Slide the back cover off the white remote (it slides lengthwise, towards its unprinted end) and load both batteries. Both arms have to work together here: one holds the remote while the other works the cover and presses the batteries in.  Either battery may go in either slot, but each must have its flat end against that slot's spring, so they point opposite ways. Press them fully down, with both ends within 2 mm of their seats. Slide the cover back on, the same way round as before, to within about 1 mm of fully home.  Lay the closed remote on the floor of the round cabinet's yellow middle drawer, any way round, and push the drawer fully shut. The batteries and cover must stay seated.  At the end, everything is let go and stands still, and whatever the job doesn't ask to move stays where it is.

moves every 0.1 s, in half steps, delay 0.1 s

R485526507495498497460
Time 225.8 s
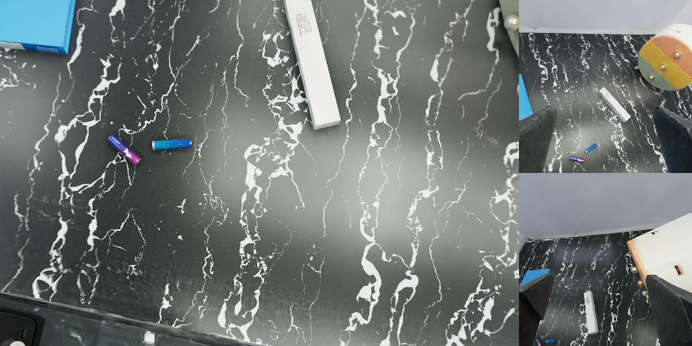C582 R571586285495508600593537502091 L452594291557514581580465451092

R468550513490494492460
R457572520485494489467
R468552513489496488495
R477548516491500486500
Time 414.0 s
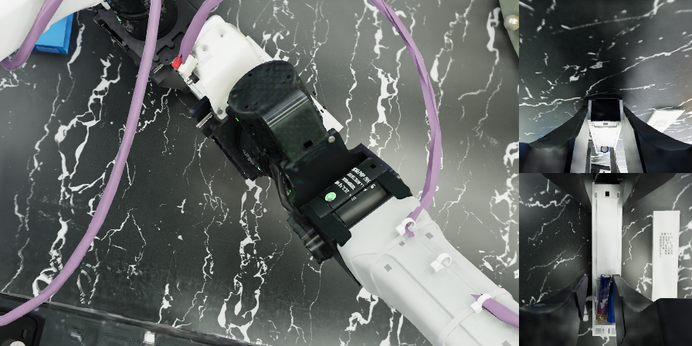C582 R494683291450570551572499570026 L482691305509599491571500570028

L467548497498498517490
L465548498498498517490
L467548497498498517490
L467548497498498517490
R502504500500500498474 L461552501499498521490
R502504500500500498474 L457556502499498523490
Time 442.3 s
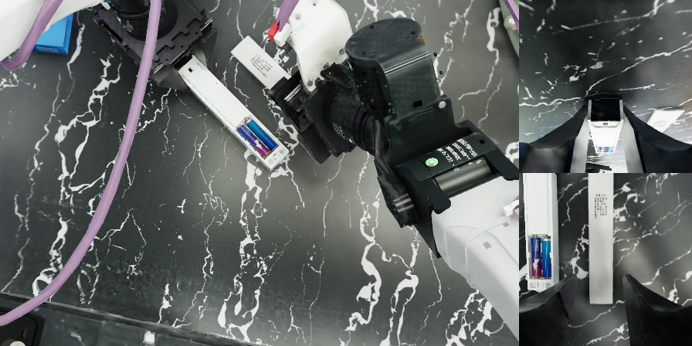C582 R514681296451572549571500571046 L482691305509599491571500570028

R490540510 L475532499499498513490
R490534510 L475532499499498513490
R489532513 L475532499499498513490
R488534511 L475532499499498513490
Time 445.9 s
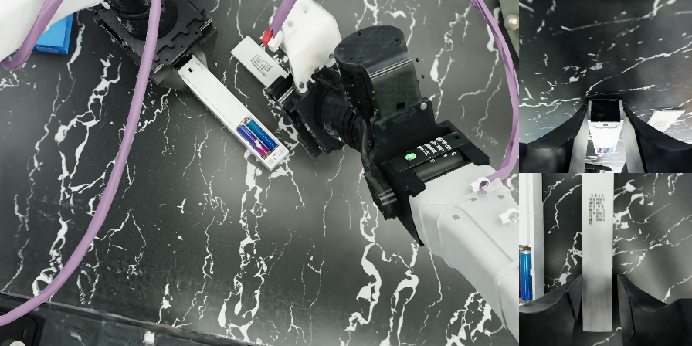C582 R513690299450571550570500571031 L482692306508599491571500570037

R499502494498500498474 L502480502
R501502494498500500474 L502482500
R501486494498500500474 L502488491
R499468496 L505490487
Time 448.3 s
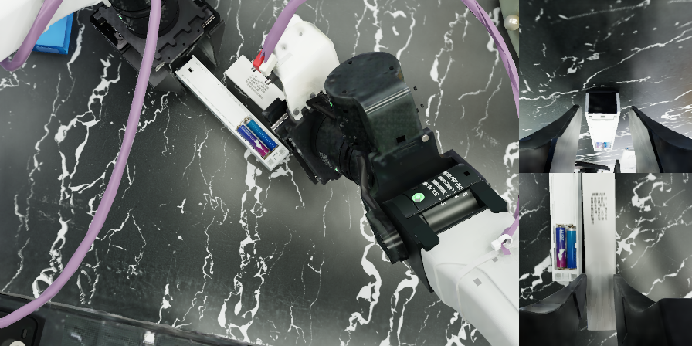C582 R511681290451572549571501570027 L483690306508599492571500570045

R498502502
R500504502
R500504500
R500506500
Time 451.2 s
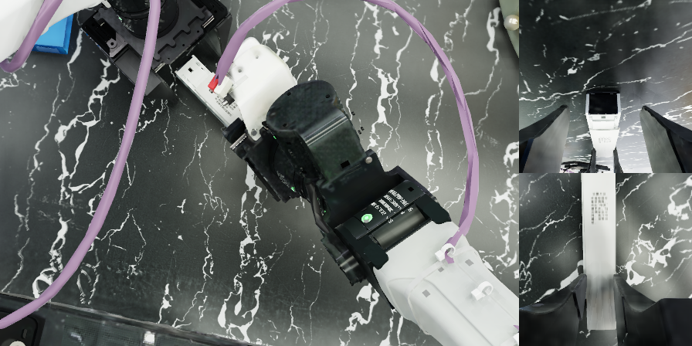C582 R502685286453573549572500569027 L483690306509599492571499570067

R478488519503502505490
R479492517503502503490
R483494514
R486494509
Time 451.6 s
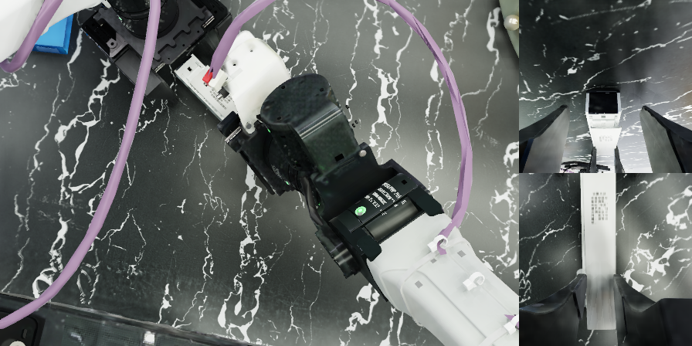C582 R501685288452572550572500569027 L483690306509599492571499570067

R489494507
R491496506
R491494504
R491494504
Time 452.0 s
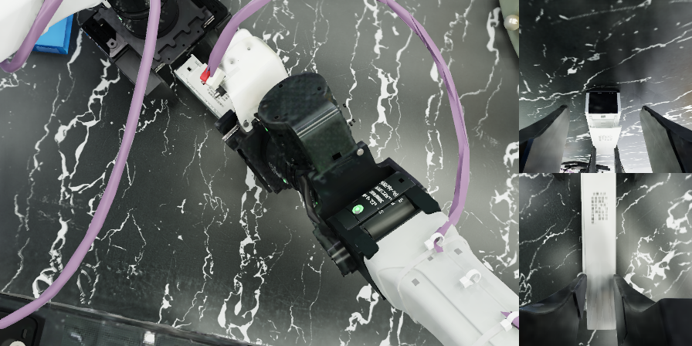C582 R500685288452572550572500569027 L483690306509599492571499570067

R495494503
R498496502
R500496502
R500496500
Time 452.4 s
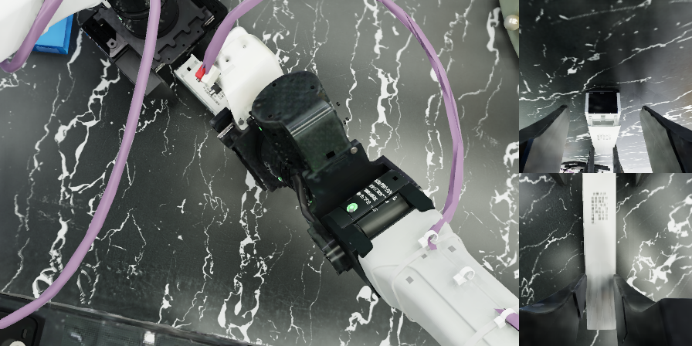C582 R499685288452572551573500569027 L483690306509599492571499570067

R500496500
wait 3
R500492500
R500488500
R500488502
R500490500
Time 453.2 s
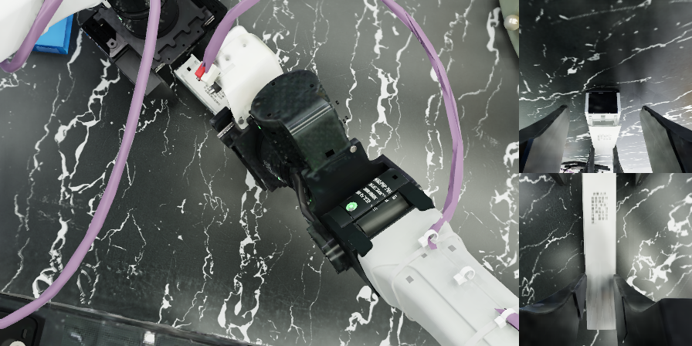C582 R499685288453572550573500569027 L483690306509599492571499570067

R500490500
R500492500
R500492500
R500490502
R500490502
R500490502
R500492502
R498492502
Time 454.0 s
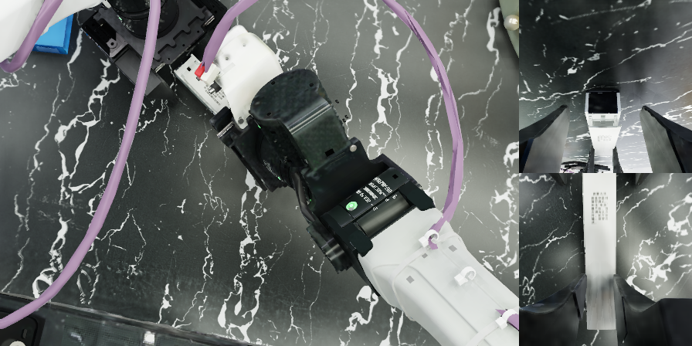C582 R499684288453572550573500569027 L483690306509599492571499570067

R500496500
hold
R500500500500500502518 L500500500498500500485
R500502500500500500518 L500500500500500500485
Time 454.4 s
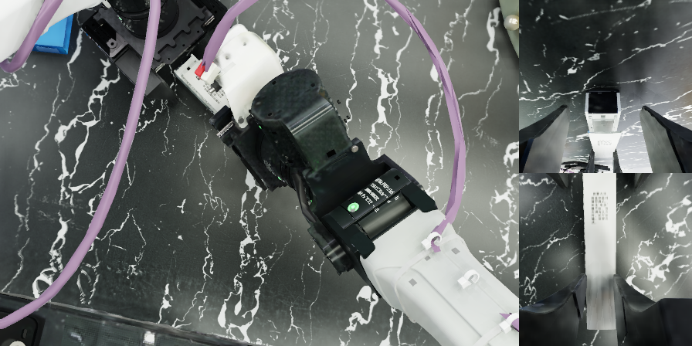C582 R499683288452572551573500569027 L483690306509599492571499570064

R500502500500500500517 L500500500500500500488
hold
hold
hold
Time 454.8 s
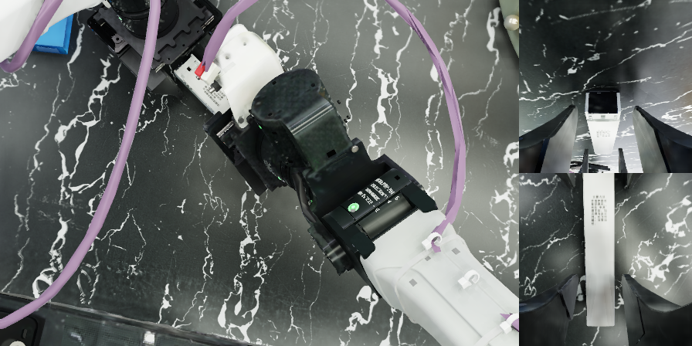C582 R499683288452572551573500569044 L483690306509599492571499570052

hold
R500504500
R500506500
R500512500
R500518500500498500500
R500524500500496500500
R500530500
R501536496500494498500
R505540493497494497500
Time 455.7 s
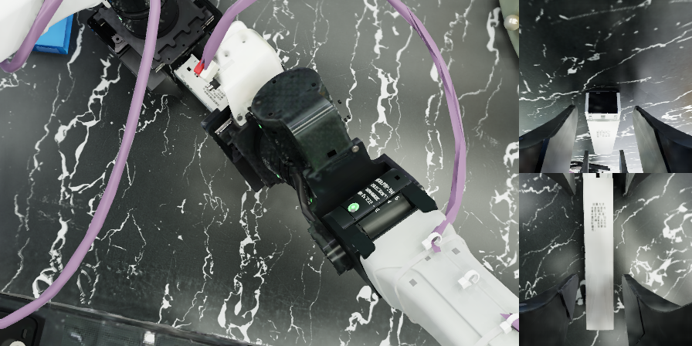C582 R498682290451570552573500569044 L483690306509599492571499570052

R506542490495496495500
R506540490495496495500
R506536490495496495500
R506536490495496495500
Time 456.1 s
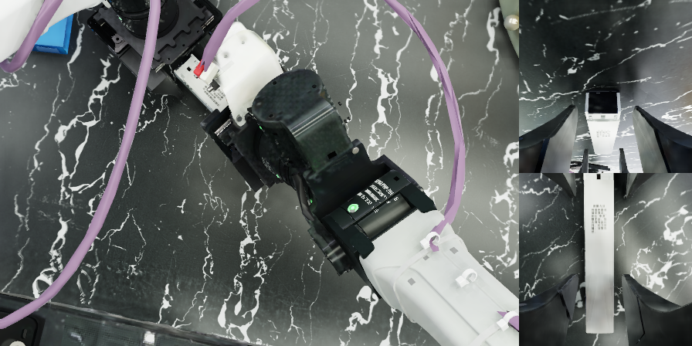C582 R498683290450569553572500569044 L483690306509599492571499570052

R508536490495496495500
R508534490495496495500
R506522492
R502506500
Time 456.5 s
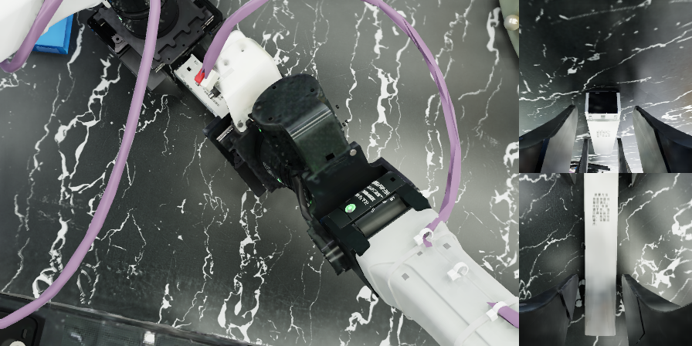C582 R499687288451572550571500570044 L483690306509599492571499570052

R499496504
R501496504
R500496502
hold
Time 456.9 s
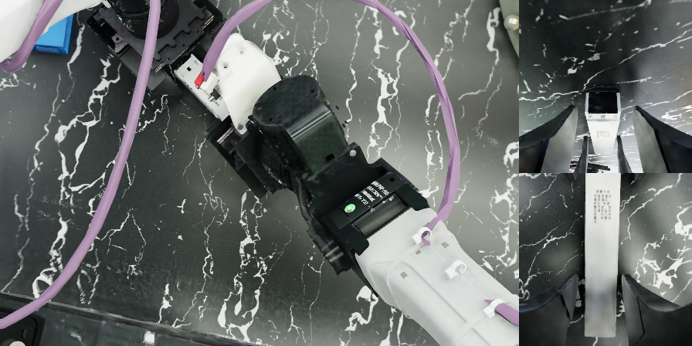C582 R499688288451571550571500571044 L483690306509599492571499570052

hold
R500498500500502500481 L500500500500500500472
R500498500500502500481 L500500500500500500472
R500498500500502500486 L500500500500500500480
hold
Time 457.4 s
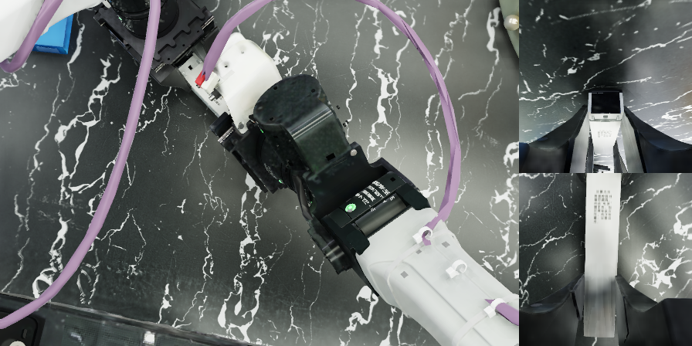C582 R499688288451571550571500571029 L483690306509599492571499570029

hold
hold
L500500500498500500506
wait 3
R502498498500500500516 L496508499498500502500
R503498495500500500516 L492516500499500506500
R522498479498500500513 L487522499500500508500
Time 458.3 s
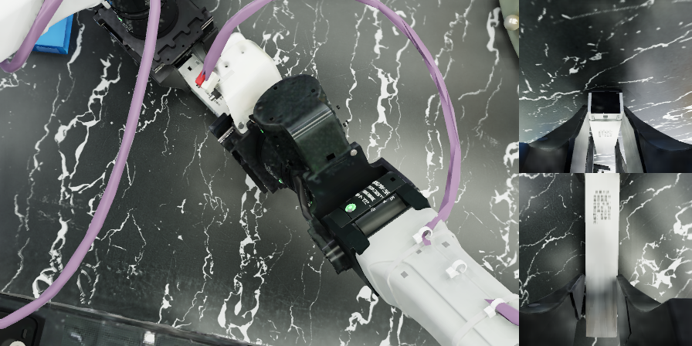C582 R499688288451571550571500571043 L483690305508599492571500570029

R537498463 L487526497498500509500
R545496453498500498500 L485530497498500511500
R533486472 L485530497498500511500
R525484482 L485530497498500511500
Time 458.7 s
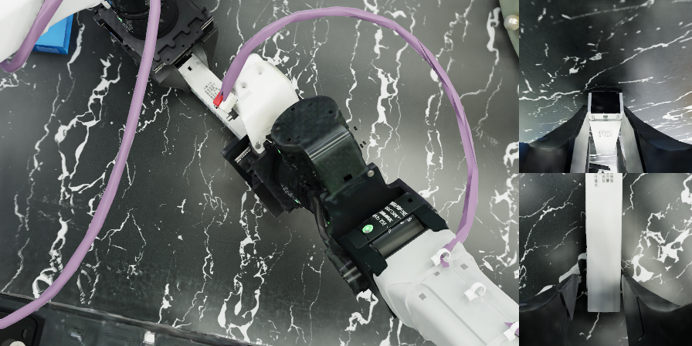C582 R504688282452573549571500570044 L483690305508599492571500570028

R524492480 L485530497498500511500
R529500475497498497500 L485530497498500511500
R524498478 L485530497498500511500
R520494481 L485530497498500511500
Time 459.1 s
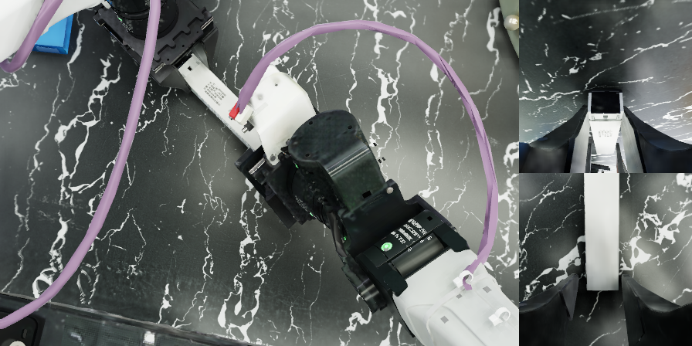C582 R507687280452573550572500569044 L483690305508599492571500570028

R522500479 L485530497498500511500
R523502476 L485530497498500511500
R522502479 L485530497498500511500
R518502481 L485530497498500511500
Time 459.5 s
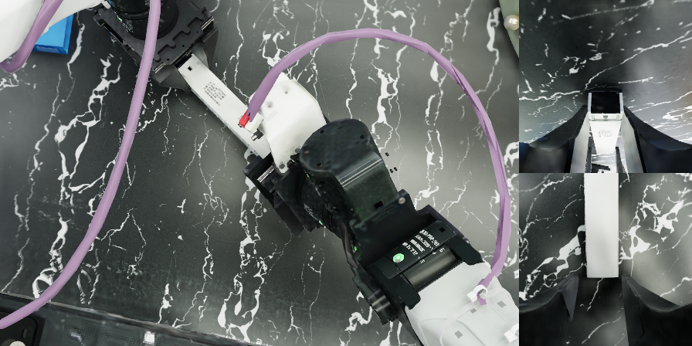C582 R509687278452572550572500569044 L483690305508599492571500570028

R515502486 L485530497498500511500
R512502489 L485530497498500511500
R510502491 L485530497498500511500
R508502492 L485530497498500511500
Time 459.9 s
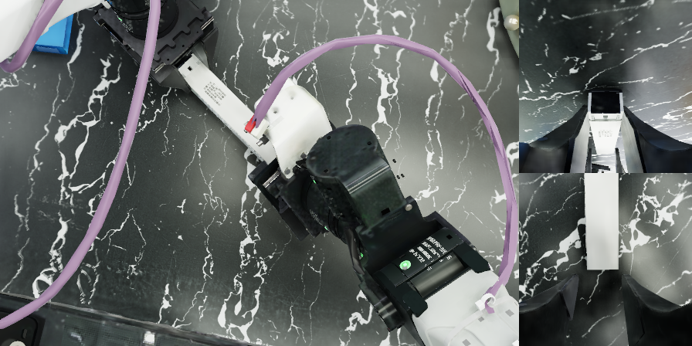C582 R510686277452572550572500569044 L483690305508599492571500570028

R508502492 L485528497498500511500
R508502492 L485530497498500511500
R509502494 L485530497498500511500
R505504495 L485530497498500511500
R503502497 L485530497498500511500
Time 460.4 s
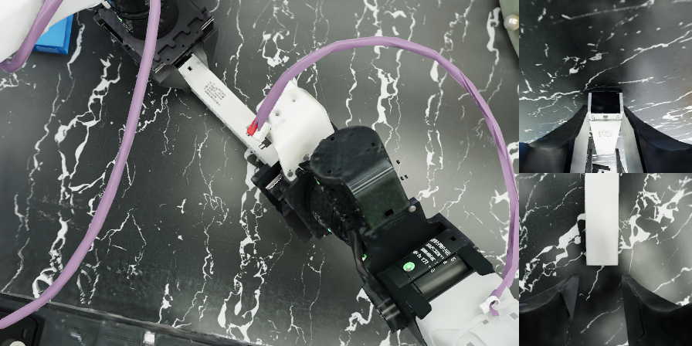C582 R511686277452573549571500570044 L483690305508599492571500570028

L485530497498500511500
L485530497498500511500
L485530497498500511500
L485530497498500511500
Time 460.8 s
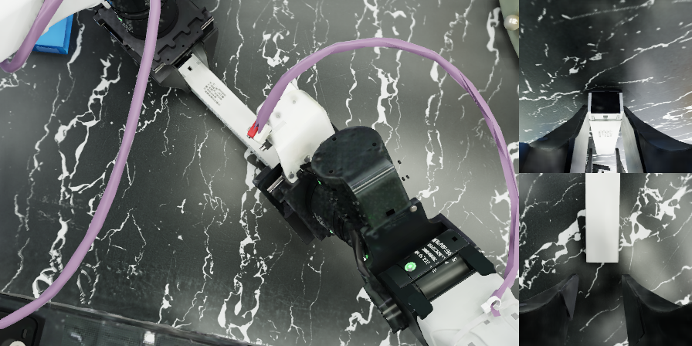C582 R511687276452574548571500571044 L483690305508599492571500570028

R497498507500502500467 L481536496499500513500
R494498512500500500467 L476542495497500515500
R493498514500500500475 L478542493497502515500
R489498517 L479544490495502513500
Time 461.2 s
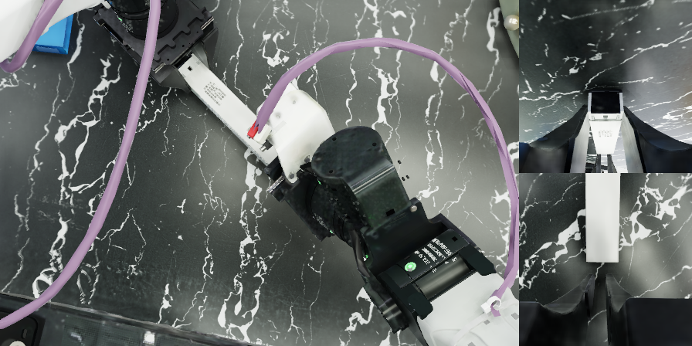C582 R511687276452574548571500571012 L483690305508599492571500570028

R484498520 L482542486493502514500
R479496525 L486542483492502512500
R476496530 L489540478490502510500
R472494531 L490540476490504510500
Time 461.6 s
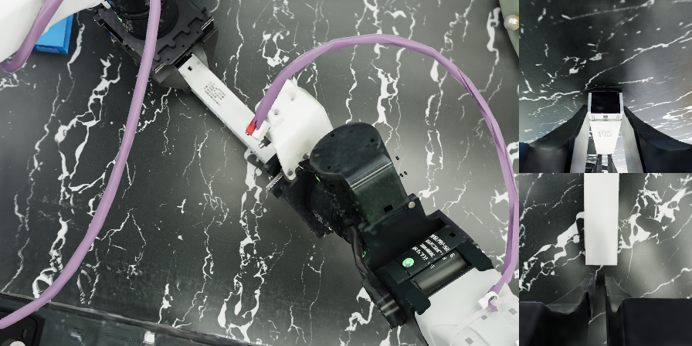C582 R511687277453574548571500571011 L483690305508599492571500570028

R470494531 L493540471488504509500
R468494530 L497538468485504507500
R465488537 L498538464485504505500
R462482541505502505500 L501536459483504506500
